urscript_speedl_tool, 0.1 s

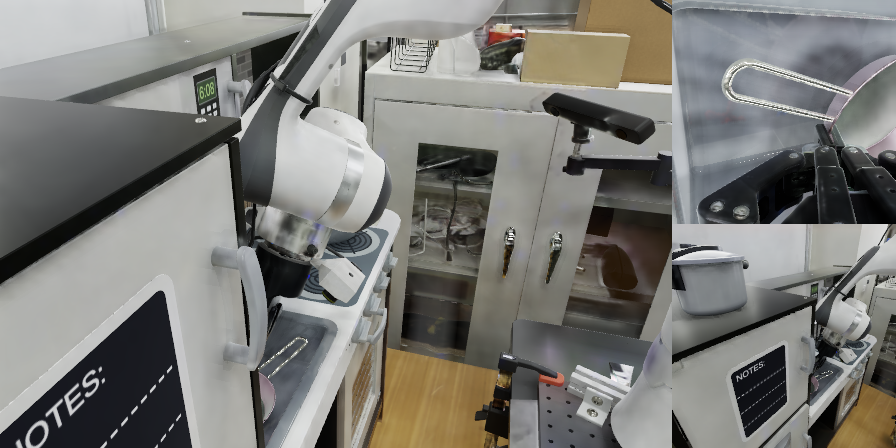R -123 477 516, -37 86 -34, -14 -42 -90, 4. Camera 464, 0 46 89, 100 0 0

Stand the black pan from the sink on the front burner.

speedl(in_tool([0.002, -0.001, -0.068, -0.15, -0.03, 0.14]), a=5)
rq_move(255)
